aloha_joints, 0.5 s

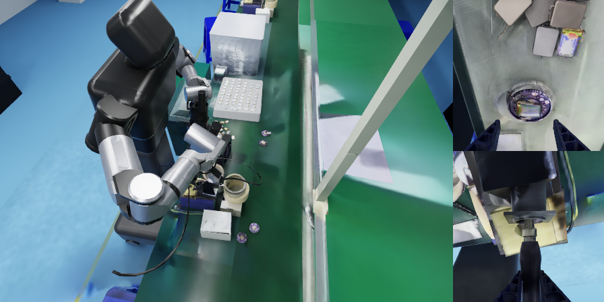R joints -71 -70 68 -129 -98 83 -6, 186 -175 185, -26 3 -97, -17 -99 1, 16. L joints -2 48 -41 -139 37 84 -59, 138 125 41, -1 -21 -98, 100 -1 -1, 48. Camera 429 -646 1048, -11 59 -80, 98 19 0
[-0.036, 0.845, -0.716, -2.420, 0.638, 1.469, -1.034, 0.46, -1.246, -1.222, 1.189, -2.246, -1.712, 1.453, -0.100, 0.16]

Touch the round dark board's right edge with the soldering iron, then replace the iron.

[-0.033, 0.987, -0.528, -2.476, 0.860, 1.475, -0.915, 0.60, -1.328, -1.281, 1.103, -2.445, -1.847, 1.476, 0.042, 0.01]
